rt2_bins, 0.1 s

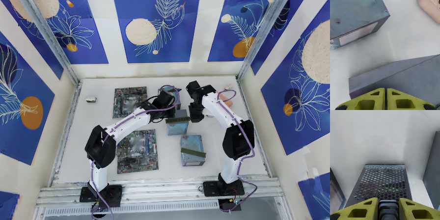R 345 -179 142, 6 4 -100, -100 -4 -6, 17. L 377 -59 163, 45 -43 -78, -25 -90 35, 0. Camera -131 5 1002, 53 -3 -85, -4 -100 1

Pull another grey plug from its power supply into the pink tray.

0 127 125 130 122 128 128 254 128 128 128 128 128 128 255
